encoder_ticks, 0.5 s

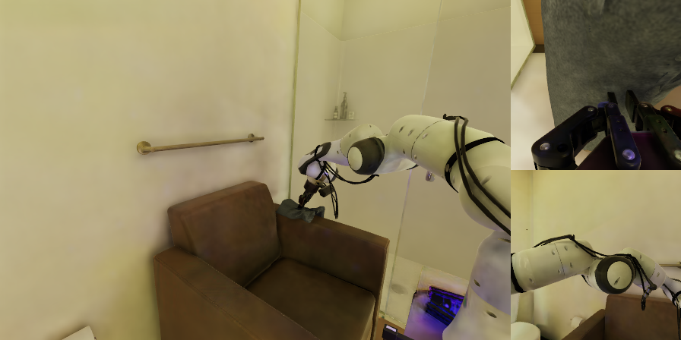R joints -37 75 -5 -49 30 135 -58, 686 -504 -9, 37 4 -93, -4 100 2, 17. Camera 125 533 440, 64 -74 -21, -75 -66 3
1630,2899,1992,1492,2394,3587,1392,17

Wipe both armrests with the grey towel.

1641,2948,1977,1540,2375,3584,1414,0
